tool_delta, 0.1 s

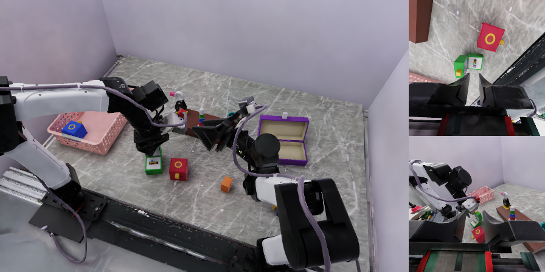R -9 558 483, -75 -23 62, 53 33 78, 43. L -171 690 497, 31 95 4, 17 -2 -99, 25. Camera 799, 0 78 62, 100 1 0

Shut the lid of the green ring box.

R500500500500500500501 L498492468507492456511
